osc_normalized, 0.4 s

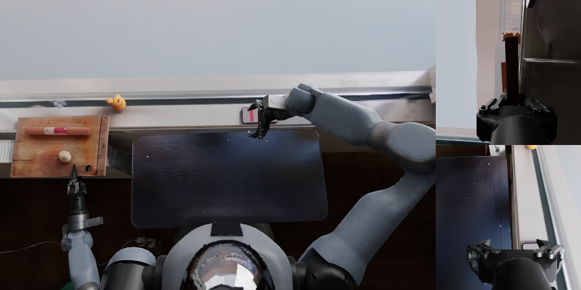R 480 -94 113, 0 50 -87, 100 0 0, 102. L 320 602 30, 99 14 3, 4 -2 -100, 24. Camera 150 8 1225, 22 1 -98, 0 -100 -1

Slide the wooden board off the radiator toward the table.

[0.000, 0.000, 0.000, 0.000, 0.000, 0.000, -1.00, -0.114, -0.165, -0.001, 0.004, 0.006, -0.107, 1.00]
